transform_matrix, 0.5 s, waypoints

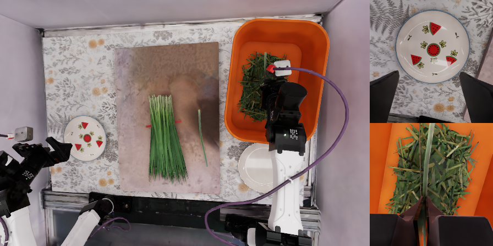R 549 -279 110, 65 14 -75, 20 -98 0, 3. L 273 441 173, 53 16 -83, 30 -95 0, 87. Camera 477 -119 872, -10 14 -99, 9 -98 -15
right matrix: 0.734 0.204 0.647 0.549 0.152 -0.979 0.137 -0.279 0.661 -0.002 -0.750 0.110; gripper: 0.003
left matrix: 0.795 0.297 0.529 0.273 0.249 -0.955 0.162 0.441 0.554 0.002 -0.833 0.173; gripper: 0.087

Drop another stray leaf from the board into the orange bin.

right matrix: 0.692 0.240 0.681 0.558 0.166 -0.971 0.173 -0.280 0.702 -0.007 -0.712 0.119; gripper: 0.002
left matrix: 0.795 0.298 0.528 0.273 0.250 -0.955 0.163 0.441 0.553 0.002 -0.833 0.173; gripper: 0.088
